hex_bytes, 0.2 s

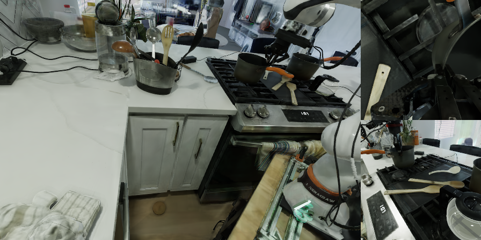R 514 289 897, -11 99 4, -92 -12 38, 4. Camera 449, 10 63 77, 99 -15 0

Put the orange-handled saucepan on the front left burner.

8747588077FF8187C1FF7
